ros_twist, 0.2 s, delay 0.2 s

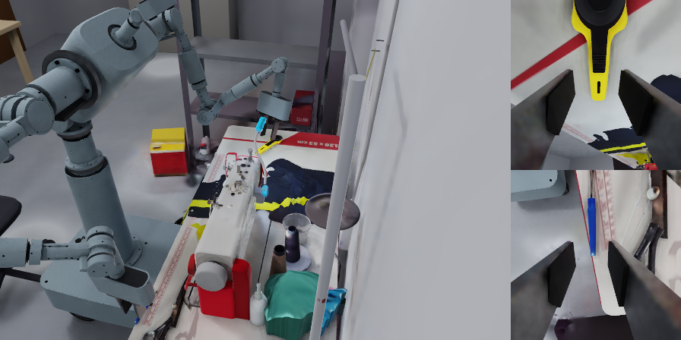R 280 -514 55, -1 11 -99, 100 -8 -2, 35. L 422 402 62, -12 -25 -96, 90 -44 0, 47. Camera 737 -1015 955, -20 78 -60, 97 25 0

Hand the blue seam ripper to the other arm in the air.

right_twist: {linear: {x: 0.002, y: -0.001, z: -0.067}, angular: {x: 0.00, y: 0.00, z: 0.00}}
right_gripper: {position: 0.034}
left_twist: {linear: {x: 0.000, y: 0.000, z: 0.000}, angular: {x: 0.00, y: 0.00, z: 0.00}}
left_gripper: {position: 0.046}
